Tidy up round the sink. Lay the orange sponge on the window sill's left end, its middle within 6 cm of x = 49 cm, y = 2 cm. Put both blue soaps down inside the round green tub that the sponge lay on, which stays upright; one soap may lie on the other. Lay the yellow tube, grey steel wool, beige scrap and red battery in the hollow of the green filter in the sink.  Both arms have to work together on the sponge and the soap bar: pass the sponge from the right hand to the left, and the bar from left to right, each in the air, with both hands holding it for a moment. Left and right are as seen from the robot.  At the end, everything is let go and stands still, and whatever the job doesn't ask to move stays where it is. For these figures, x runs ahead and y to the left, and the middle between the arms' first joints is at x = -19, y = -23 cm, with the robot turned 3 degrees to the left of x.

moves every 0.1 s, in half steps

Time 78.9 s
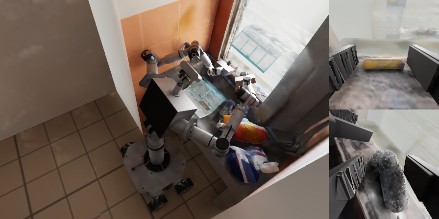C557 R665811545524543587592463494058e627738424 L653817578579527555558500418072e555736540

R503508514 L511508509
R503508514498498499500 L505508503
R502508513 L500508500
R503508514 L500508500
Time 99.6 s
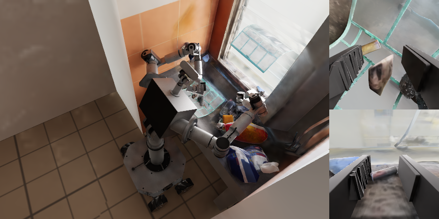C557 R701818498583527548550500414040e642745412 L571854531518582554595500467056e557739538

R500500500500500500493
R500500500500500500493
R500500500500500500495
R500500500500500500495
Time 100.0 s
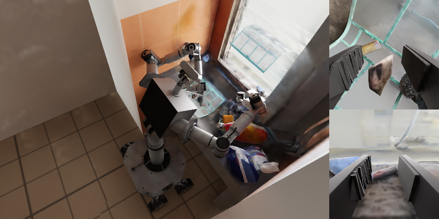C557 R701818498583527548550500414039e642745412 L571854531518582554595500467056e557739538

R500500500500500500507
hold
hold
hold
R495488497 L499488497
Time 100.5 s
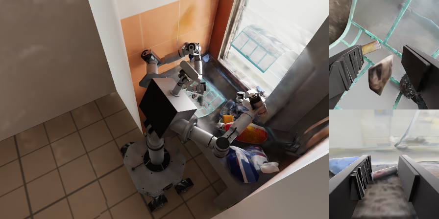C557 R701818498583528548550500414039e641744412 L571853531518582554595500468056e557738538

R490476494 L498474492
R462466477 L496446484
R440460464 L494422475
R412464452498500503500 L509402473495498492500
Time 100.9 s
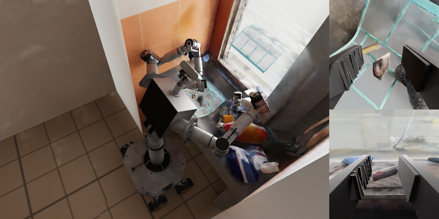C557 R691812492583529548550500414039e641737410 L571841527519582554595499468056e554730538

R393470445496500507500 L525394471491496488500e449398495
R382482448491498515500 L551390473484496476500e437390504
R377496449486498524500 L574386482480494467500
R376504453482498529500 L579388482477492465500
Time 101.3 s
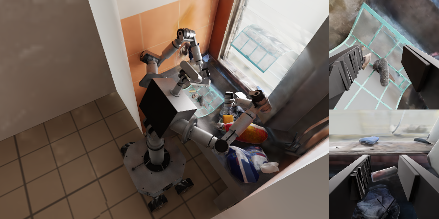C557 R666810480578544545551499414039e637726407 L582818522531584545594479473056e542711541

R374510457483498532500 L578390479477492465500e433428523
R372522472483498532500 L578390479477492465495e430430512
R372532488482496529500 L578386484478492466495
R378542517485494526500 L566402484480494471500
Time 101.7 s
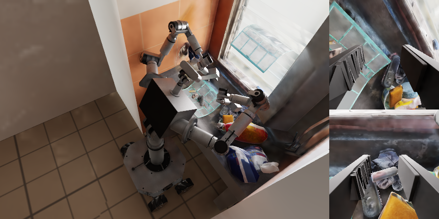C557 R639816475564566539552500415039e632723409 L598796517550580532587453483052e531700546

R384552538487494522500 L558418486482494475500e459470506
R394562555489494519500 L539444489488496481500e467474492
R400566568488492516500 L524464496495496490500
R406570567489494514500 L510484499
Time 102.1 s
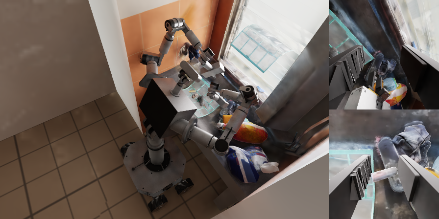C557 R618828487554576536556499417039e624733423 L605785515558577527581442490052e526696546

R409572562492494514500 L503496499
R423582542494494510500
R437592523494498506500 Le491492492
R456588504 Le489492491
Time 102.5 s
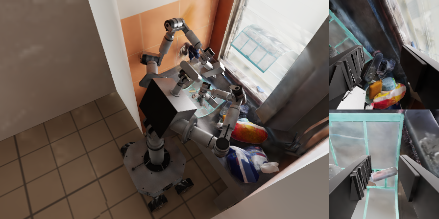C557 R602845495547581534559500419039e615746433 L606785515558577527581442491052e525695546

R469582493
R487558494
R495536497e509540501
R500516500e513526498
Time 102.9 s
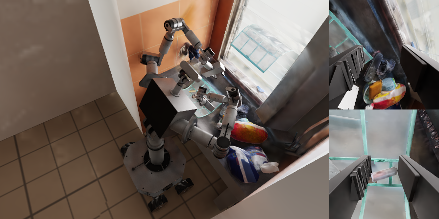C557 R600855495547581534559499419039e613755436 L606785515558577527581442491052e525695546

R499508497
hold
hold
hold
R500500500499498502514
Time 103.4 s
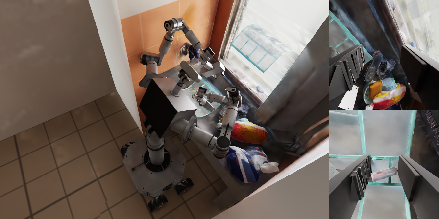C557 R600856495547582533559499419044e614757435 L606785515558577527581442491052e525695545

R500500500499498502514
hold
hold
hold
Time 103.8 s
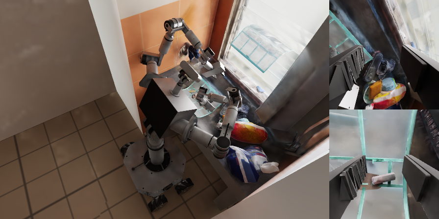C557 R600856495547582533559499419053e614756435 L606785515558577527581442491052e525695545

hold
R497486498
R493474496
R490450489499502497500
R487430483
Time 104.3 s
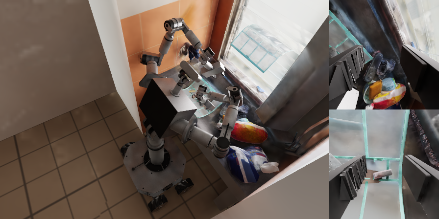C557 R598849493547582533559498419053e613752435 L606785515558577527581442491052e525695545

R501432468492508486500e487474502
R520444451484516476500e470492510
R532460435476524467500
R545466425471528459500
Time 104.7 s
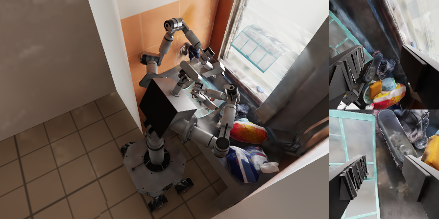C557 R604837481567573513543476413053e607750437 L606785515558577527581442491052e525695545

R546468423470528456500
R547468421469530455500
R540482430472526462505e471562513
R533492441477522468505e491574507
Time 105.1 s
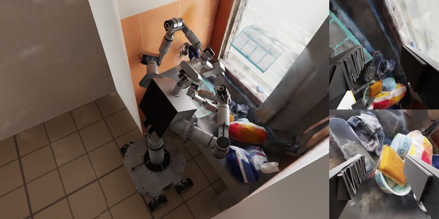C557 R614831465586548484513448416057e597759441 L606785515558577527581442491052e525695545

R523524458484516481500
R513550475490508489500
R504548486496504495500
R499540495
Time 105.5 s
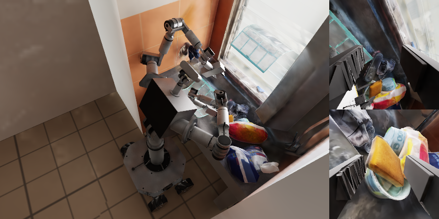C557 R617839460588540476504443418058e597772440 L606785515558577527581442491052e525695545

R498520499
R498506499
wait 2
R505504499
R512506500
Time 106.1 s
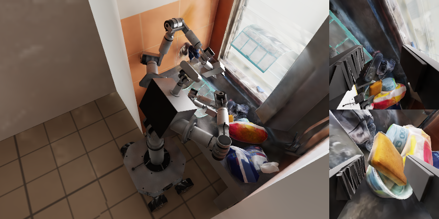C557 R617841460588540476504442418058e597775440 L606785515558577527581442491052e525695545

R513506501501502498500
R513506501e513520494
R513506498503502499500e517524491
R512508496
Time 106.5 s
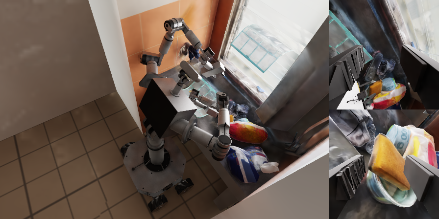C557 R620842460588540475502444417058e600778439 L606785515558577527581442491052e525695545

R513506498
R513504498
R513504498
R513504498e515518490
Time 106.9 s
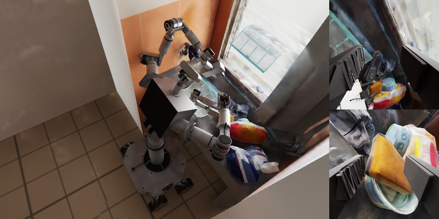C557 R623842460588540475502443418058e602778438 L606785515558577527581442491052e525695545

R511496502489496503500e513514494
R507490504480492506500
R502490504485494505500
R502488504484492504500
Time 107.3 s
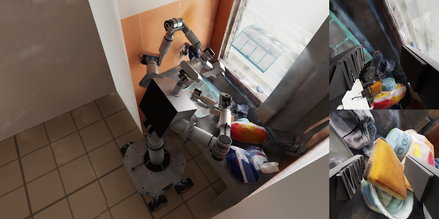C557 R624841460588540475508435425058e603779438 L606785515558577527581442491052e525695545

R503484507478490505500
R503488507485494505500
R503490507484492504500e504506498
R503486507477490507500e504504498
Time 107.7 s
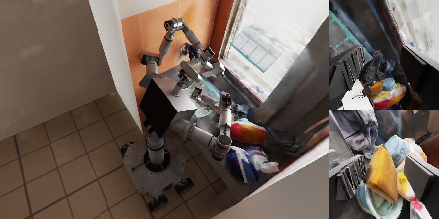C557 R625838462589539475514426434058e604777438 L606785515558577527581442491052e525695545

R501492503485494505500
R501490503484492504500
R502486504475490506500
R501490498486494503500
